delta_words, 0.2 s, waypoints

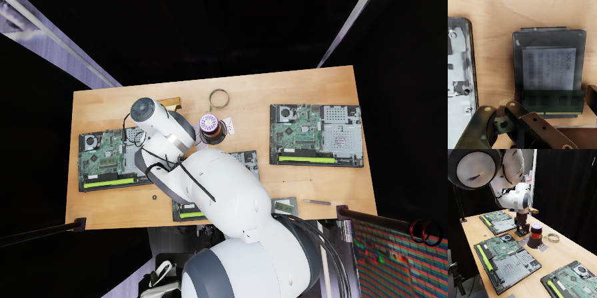R -244 847 190, 0 100 0, 99 0 14, 72. Camera 861, -8 98 17, 100 8 0

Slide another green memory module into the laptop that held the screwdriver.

R left 1 up 1 close 6
